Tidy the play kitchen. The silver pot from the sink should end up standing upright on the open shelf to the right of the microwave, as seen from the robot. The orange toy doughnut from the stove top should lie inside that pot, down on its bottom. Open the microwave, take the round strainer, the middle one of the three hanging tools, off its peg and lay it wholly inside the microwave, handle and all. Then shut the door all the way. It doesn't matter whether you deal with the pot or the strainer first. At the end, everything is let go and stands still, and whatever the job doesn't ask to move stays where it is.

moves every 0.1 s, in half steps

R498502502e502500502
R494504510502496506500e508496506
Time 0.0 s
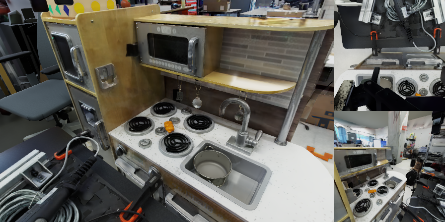C533 R456505326501599485425511565084e384415241

R488508520504492512500e516492512
R480514536508488520500e528486520
R472518554512484528500e540482528
R470520570518480534500e554478540
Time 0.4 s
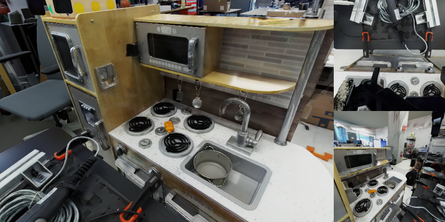C533 R452507329494599488421503561084e386414243

R468524584522476540500e566474550
R468526594526474544500e576472562
R468528604528474548500e584474574
R470530614532474548500e590476584
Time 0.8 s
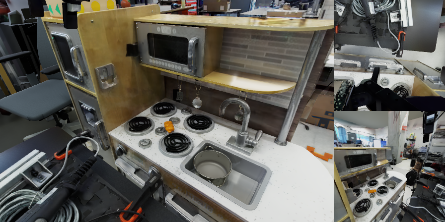C533 R446511341474596498416478550084e395411250

R474534624536474548500e594480596
R480538632540476546500e596488606
R490544636542478544500e598494616
R500550640546482540500e596504624
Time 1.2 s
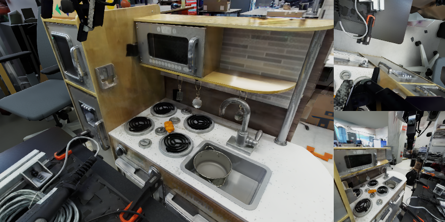C533 R441516358451587512420450533084e407409263

R512560642548486534500e594514632
R526570642548490528500e588524638
R538582638548494520500e582536642
R550594634548498512500e576546644
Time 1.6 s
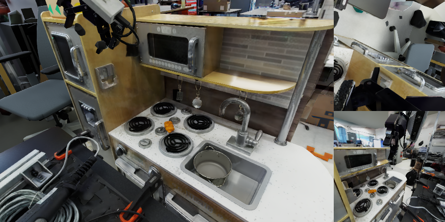C533 R442526377438573529428433515084e418412280

R564606628548500504500e566558646
R574620620546504496500e556568646
R584630610544506486500e546578644
R592640598540506478500e538586640
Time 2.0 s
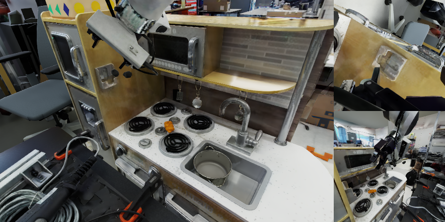C533 R451542392439564547428431501084e426420299

R598646584536506470500e528592634
R602650572532506464500e518598628
R606650560528506458500e510602620
R608648548524504452500e502606610
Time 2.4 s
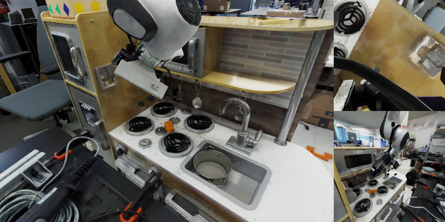C533 R464563401451564560418443494084e430433316

R608642536520502450500e496606600
R604634526516500448500e490606590
R602624518512498446500e486602580
R596614512510496446500e484598570
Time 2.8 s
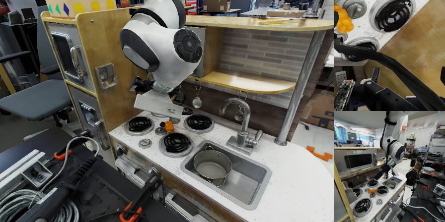C533 R477582403467568566407464491084e430447328

R590602506506494448500e480594562
R584590504504494452500e480586552
R576576500502494456500e480578544
R566564500502494460500e480568536
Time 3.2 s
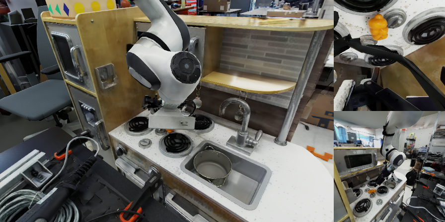C533 R488595402480571567402484488084e428458335

R556550500502494464500e482558528
R546536502502496470500e484544522
R534524502500498478500e488532514
R526512504500498486500e490518510
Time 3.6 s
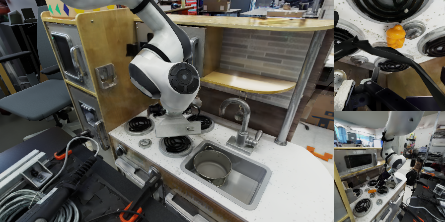C533 R492601402487573567401496485084e426464338

R518504504500500490500
R516498504500500492500
R514496504500500492500
R512496504500500494500
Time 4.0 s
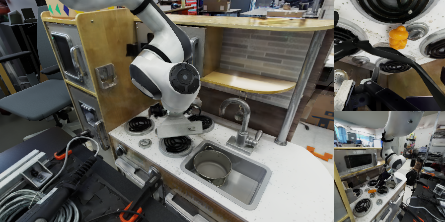C533 R493601402487573567401497485084e426465339

R510498504500500494500
R508500502
R506502500
hold
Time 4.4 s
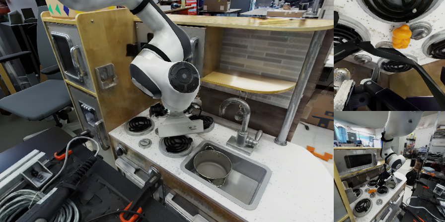C533 R494601402489573567401499485084e426466339

hold
hold
hold
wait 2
R496526520500506500489
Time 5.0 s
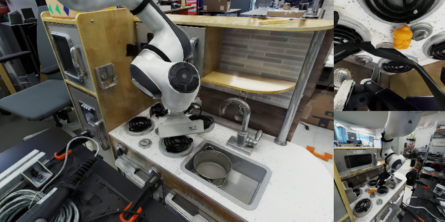C533 R495601402489573567401500485083e425467339

R494554540500510500489
R488580554500514500482
R482598562498514502490
R486592556498510502491
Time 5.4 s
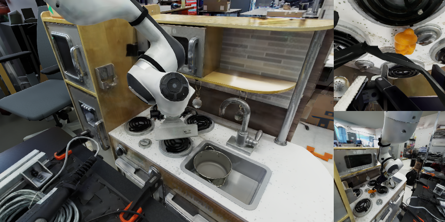C533 R493610409494573568400501490063e425473341

R494578550498508504500
R500562544500506504500
R506550542500504504500
R506534530
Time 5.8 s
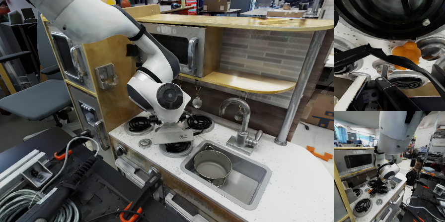C533 R492619414495574567400502491063e424483343

R506522520500504504500
R506510512502506504500
R506504508502506506500
R504500506502506506460
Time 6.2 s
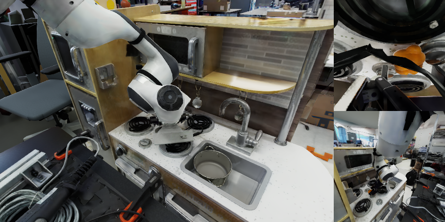C533 R492621416495574567400502491063e424486343

R504500504502504506460
R502500502500504504460
R500502500500502504460
R498500500500500502460
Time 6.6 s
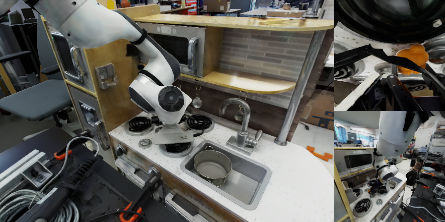C533 R493621417496573568400500494038e426486343

R496500500500500502462
R496500498498498500462
R494500498498498500462
R494500498
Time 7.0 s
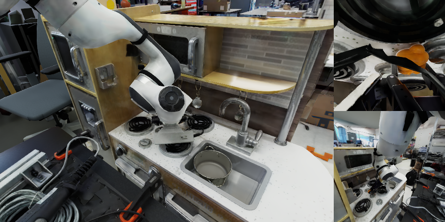C533 R493621417495573568400500494038e426486343

R496500498
R496500496
R496500496
R496500496
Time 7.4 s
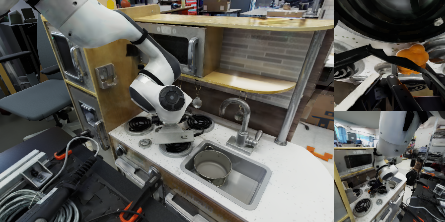C533 R493621417495573568400500493038e426486343

R496500496
R496500496
R496500496
R498500496
R498500496
R498500496
R498500496
R498500496
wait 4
R502458488
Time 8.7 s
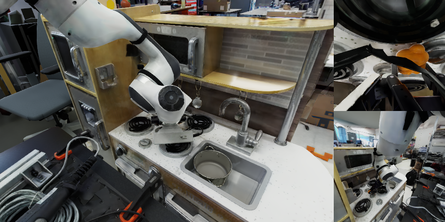C533 R493621416495574568400499493038e426485343

R504416476
R528398444494500500490
R550390420488502498490
R576418394482504500490
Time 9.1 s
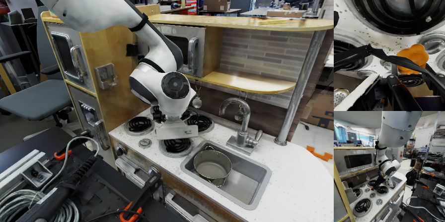C533 R496613410495577564400500492038e426477342

R590450378478504500490
R598480372476504500490
R602498372474502502490
R606504376474502502490
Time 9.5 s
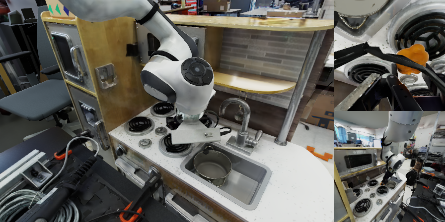C533 R510609386497587550400500495038e430471340

R612506380474502502490
R616510384474502500490
R618512386474502500490
R588510430482502500490
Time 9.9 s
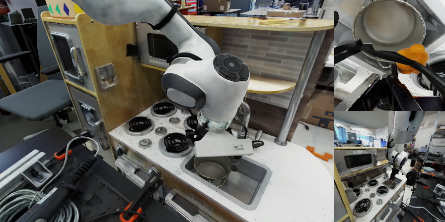C533 R525610364498593536400499497038e436473338

R560508474492500500490
R534504510
R522502528
R520498530
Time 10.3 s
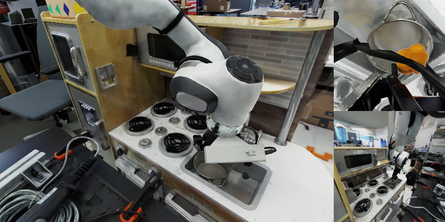C533 R528611361498594534400499497038e439476337

R520498528
R518498520
R514500512
R508500504
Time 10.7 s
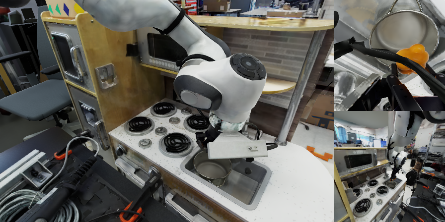C533 R530611364498594534400499496038e439478338

hold
hold
hold
hold
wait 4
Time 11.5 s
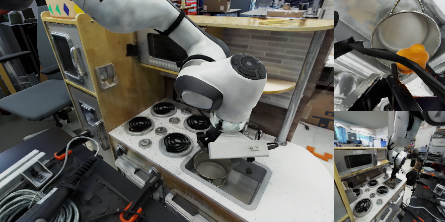C533 R531611364498594534400499496038e439479338

hold
hold
hold
hold
R496528510
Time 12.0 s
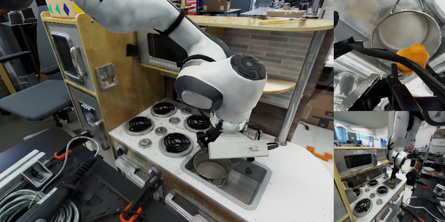C533 R531611364498594534400499496038e439479338

R494558520
R494584524
R500602526
R510606518
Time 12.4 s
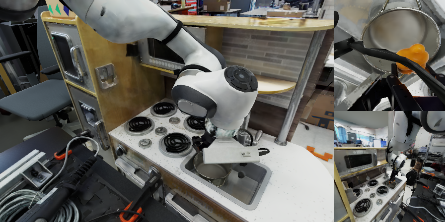C533 R528617366496594535400497496038e438483338

R518602510
R524596506
R526592506
R526568508
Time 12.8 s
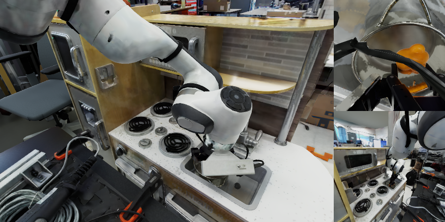C533 R527631366496594534400497495038e441493338

R524548508
R522530510500502494516
R518518510500502496516
R514512510500502496516e518506490
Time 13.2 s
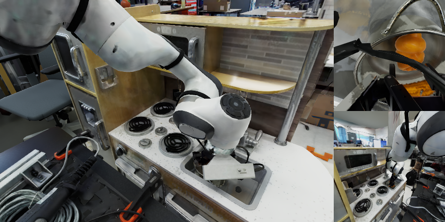C533 R530635367498594534400499496048e442497337

R508508504500500498510
R502504500
R498502496
R496498494
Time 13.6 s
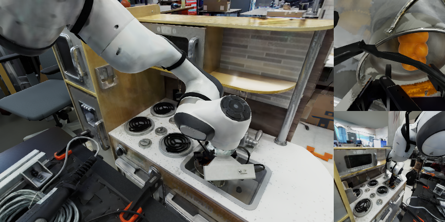C533 R531636368499594534400500497054e444498336

R496498496
R494498498
R496498498
R496496500
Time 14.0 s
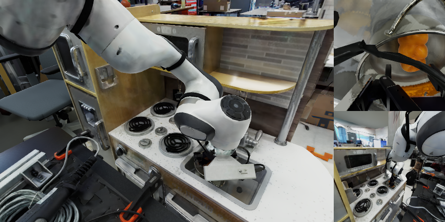C533 R531636367498594534400500496054e444498336

R496496500
R496496500
R496496500
R496496500
R498496500
R498496498
R498496498
R498498496
R498498496
R498500496
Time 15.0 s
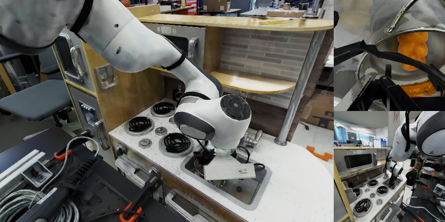C533 R530636368498594534400500496054e444497336

hold
hold
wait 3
R498466494502500500500
R498432486504500500500
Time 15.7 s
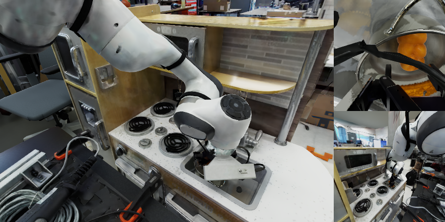C533 R530635367498594534400500496054e444495336

R494400480508498502500
R490380476512496502500
R468392472526488506490
R450412468538482510490
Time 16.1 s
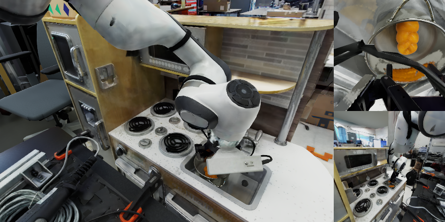C533 R529621364497592539400500492047e444484336

R438438466548476512483
R438456468554474510491
R444464472558474510484
R450464478560476508491
